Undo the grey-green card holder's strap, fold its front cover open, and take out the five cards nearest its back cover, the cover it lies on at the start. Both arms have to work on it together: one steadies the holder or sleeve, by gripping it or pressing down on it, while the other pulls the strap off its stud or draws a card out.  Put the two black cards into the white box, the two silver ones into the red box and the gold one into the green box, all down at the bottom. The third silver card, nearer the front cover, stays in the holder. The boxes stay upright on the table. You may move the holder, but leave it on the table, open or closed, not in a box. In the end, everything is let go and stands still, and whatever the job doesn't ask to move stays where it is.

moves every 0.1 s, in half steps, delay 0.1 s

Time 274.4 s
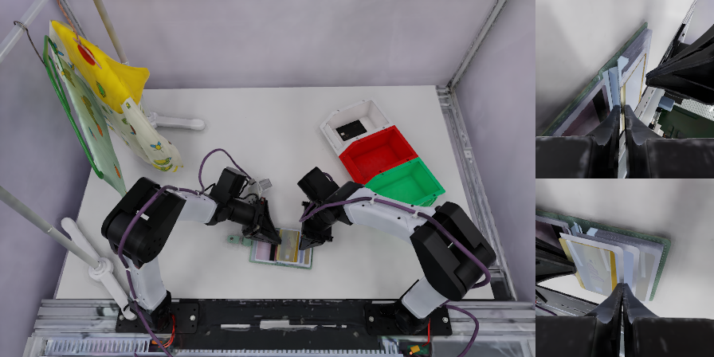C561 R514739327467594503593534488000 L501739331585549484549413493004

R504512501 L479494500
R504512501 L477492501
R504512501 L476490504
R504512501 L478488503
R504512501 L484488503
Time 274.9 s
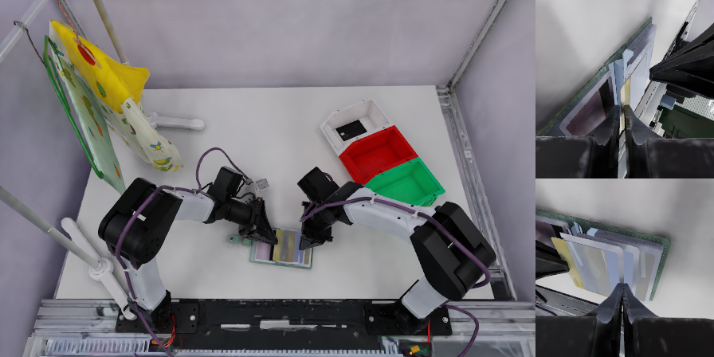C561 R514739327467594503593534488000 L498739331585551484550414493004

R504512501 L490488503
R504512501 L494488502
R504512501 L496488501
R504512501 L496488501
R504512501 L497488503
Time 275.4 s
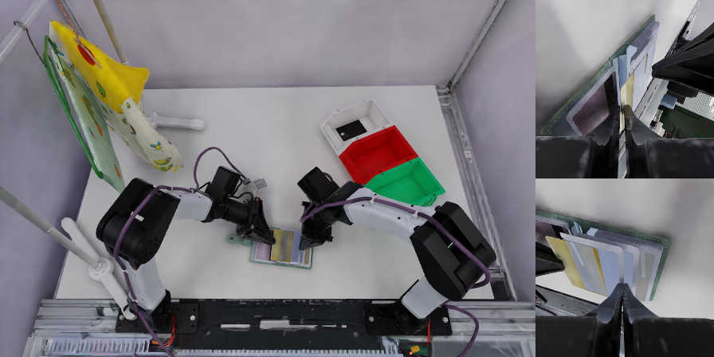C561 R514739327467594503593534488000 L497739331584551484551414493004

R504512501 L499488503
R504512501 L501488502
R504512501 L502488499
R504512501 L504490499
R504512501 L504492499
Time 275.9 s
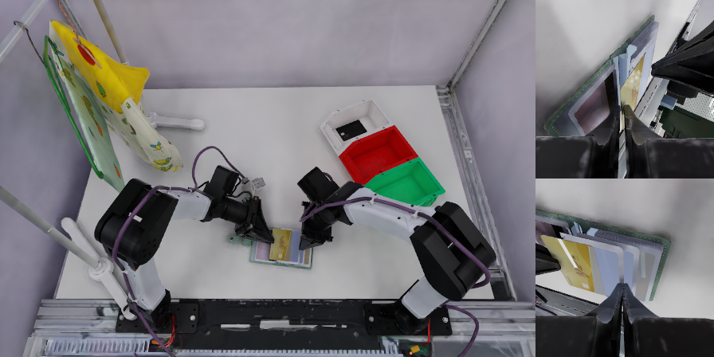C561 R514739327467594503593534488000 L496738332584551485551414493004

R504512501 L503494497
R504512501 L503494497
R504512501 L501496497
R504512501 L501496497
R504512501 L501496497
R504512501 L501496497
R504512501
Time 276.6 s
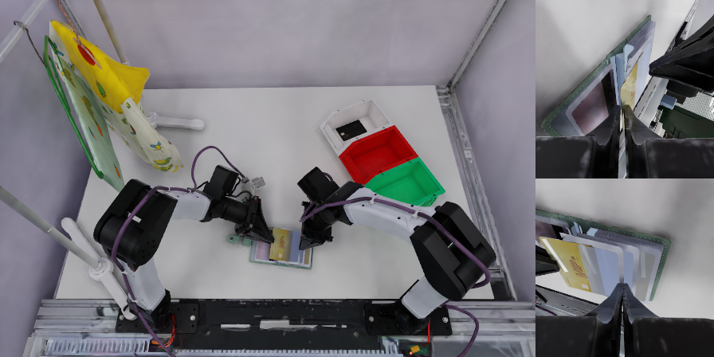C561 R514739327467594503593534488000 L496738332585550485550414492003

R504512501
R504512501
R504512501
R504512501
R504512501
R504512501 L492498501500500500505
R504512501 L484494503
R504512501 L474486504
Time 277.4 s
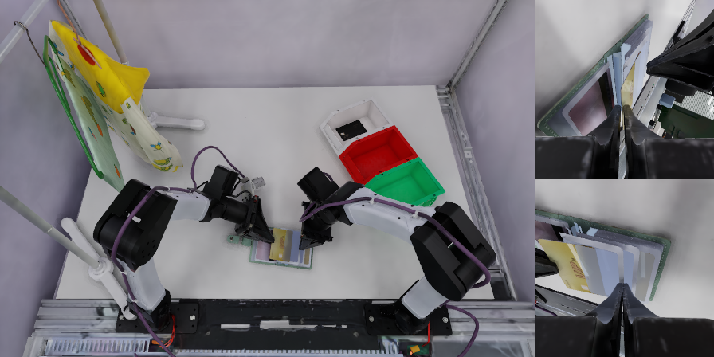C561 R514739327467594503593534488000 L496737332586549484549413493003

R504512501 L468480504
R504512501 L466476500
R504512501 L470472497
R504512501 L474468498
R504512501 L477464501
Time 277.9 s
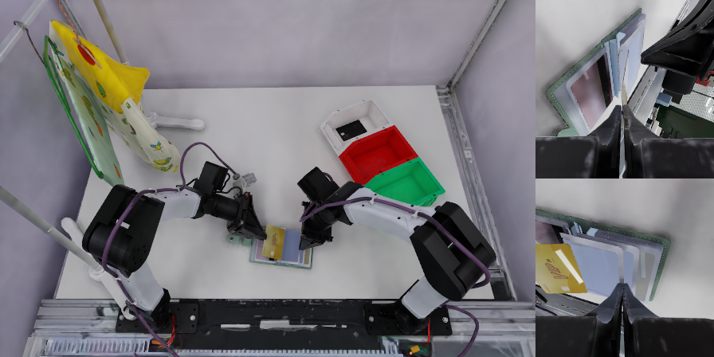C561 R514739327467594503593534488000 L491732332586549486548413493002

R504512501 L485472505
R504512501 L491482505
R504512501 L497492503
R504512501 L499498504
R504512501 L501496508
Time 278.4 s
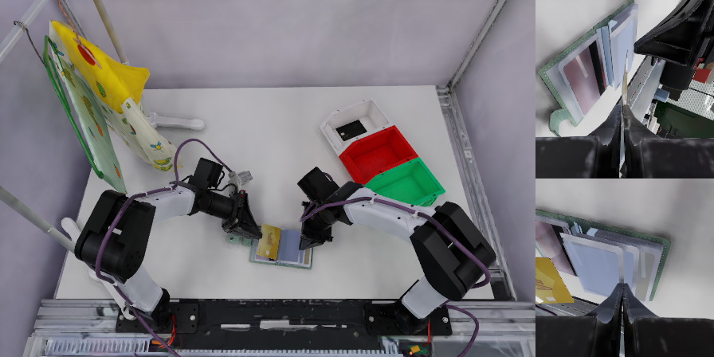C561 R514739327467594503593534488000 L489729332586548485548413493001

R504512501 L501496508
R504512501 L501498508
R504512501 L499502504
R504512501 L498506501
R504512501 L498506501
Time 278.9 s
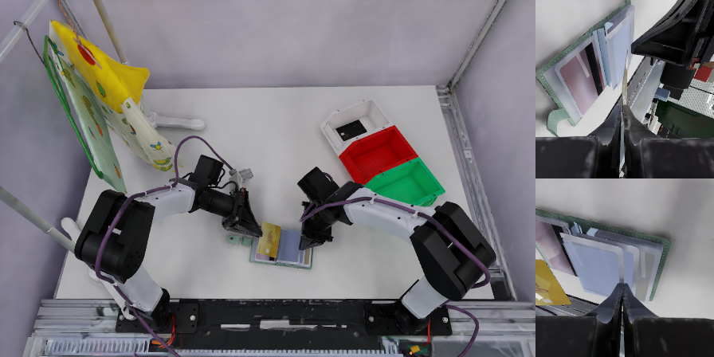C561 R514739327467594503593534488000 L489727333586549484548413492001

R504512501 L499506503
R504512501 L499506503499498503505
R504512501 L499506503
R504512501 L499506503
R504512501 L499506503
R504512501 L501506502
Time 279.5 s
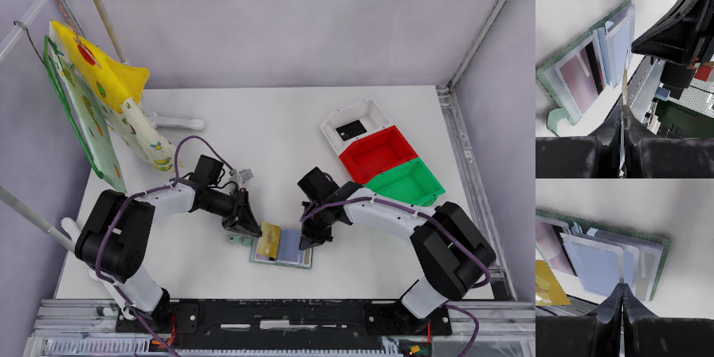C561 R514739327467594503593534488000 L489728333586549484548413492001

R504512501 L501504502
R504512501
R504512501
R504512501
R504512501
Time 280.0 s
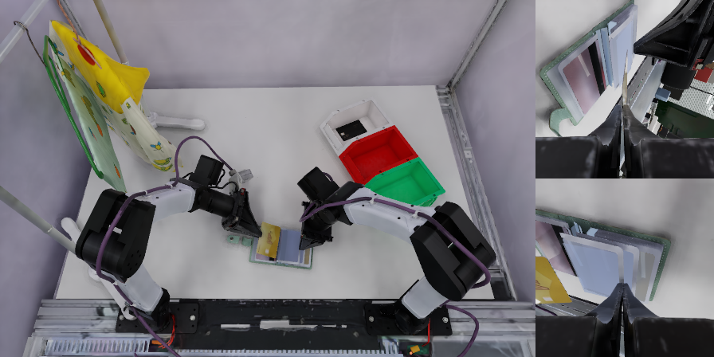C561 R514739327467594503593534488000 L488728333585549484549413493001

R504512501
R504512501
R504512501
R504512501
R504512501
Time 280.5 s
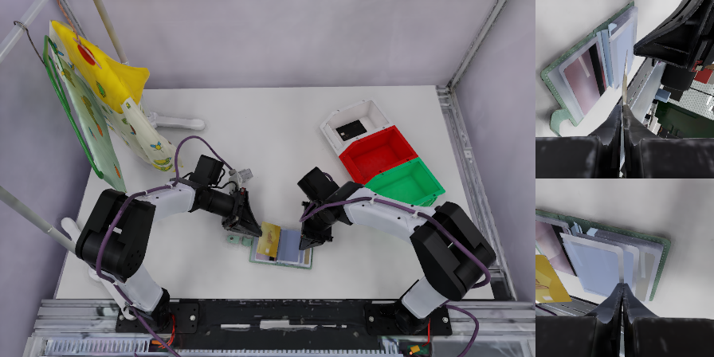C561 R514739327467594503593534488000 L489728333585550485549413493001

R504512501
R506498500 L499500498500502500490
R510482499
R512468498
R514454498
R518440498504500511530
R511424503507500534530
R508414504512500549525
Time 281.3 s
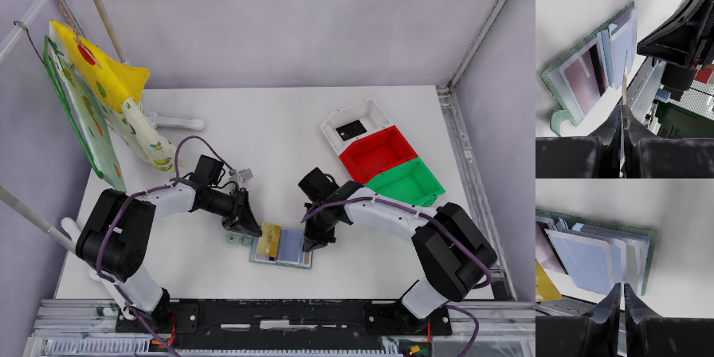C561 R517738326469595502594531487016 L489728333585550485549413493001

R505418496510498558500
R494422494509494562500
R487424494509490567500
R482420497511490568500
R480416498514488569500
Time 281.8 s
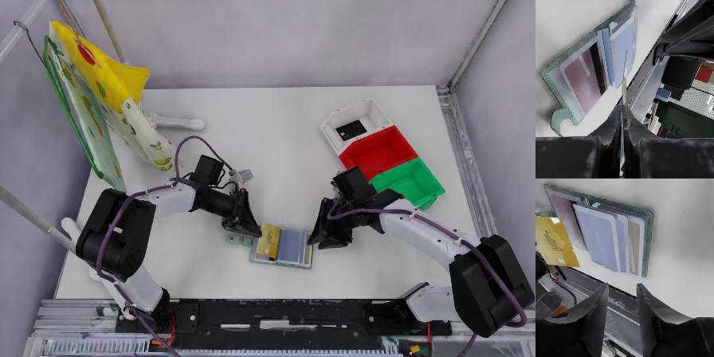C561 R522730326446584508582555485029 L488728333585550484549413492001

R474414498514488571500 L500476500498498486500
R472412498516488570500 L497454499496498474500
R468412498516488570500 L499432498494498462500
R466410498517488572500 L501418497494498454500
R463408502517490572500 L511410490494498449500
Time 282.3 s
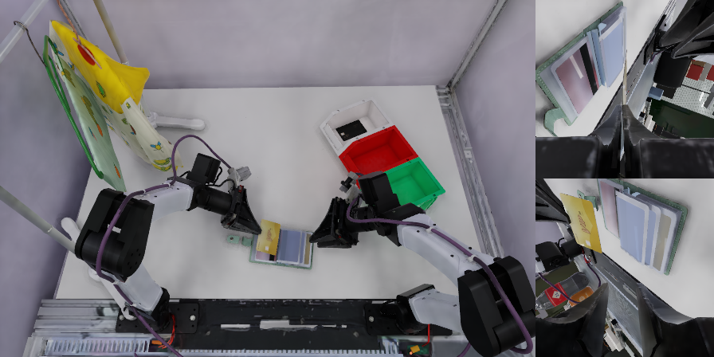C561 R520724326422562512560579488029 L488724334589542484542409495001

R461406504517490572500 L518410484494500447500
R461404504518490570500 L528418483494500449500
R466404507518490563500 L531424486498500454500
R471412507516490556500 L534432487500502462500
R478424505513490542500 L524444488503504472500
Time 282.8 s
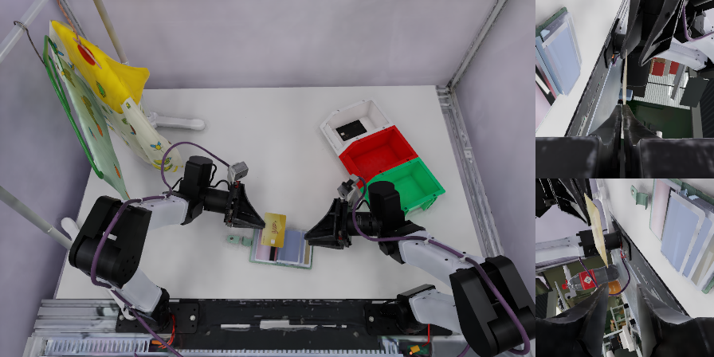C561 R515717326407533515532595492029 L492714334597519487519402501001

R482430502514490537500 L520456489503502478500
R485436500513492534500 L515470489499502484500
R487444498512490530500 L516480484498502486500
R487448494510490526500 L515482482496502487500
R487446494512490525500 L513484483498500488500
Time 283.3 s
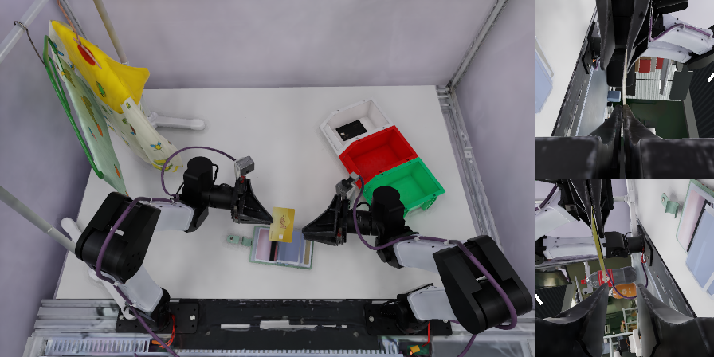C561 R513713328403517517516599494029 L497707334599507486507400499000

R487450492512490525500 L512484484498498488500
R489456491509490522500 L511486488499498490500
R491460490510490518500 L507490489499496492500
R493460492511490513500 L502494493498494494500
R495464491510490511500 L500496494499494496500
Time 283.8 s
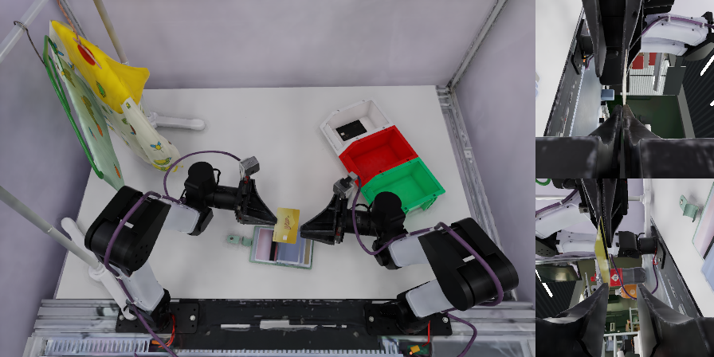C561 R511710328402507517507600496029 L499705333599502484502400500000

R495474491507490508500 L500500494499494498500
R497478490506490506500 L500504494497494499500
R498482492506492504500 L500506494497494499500
R497486497503494503500 L498504494
R498488501 L499502498
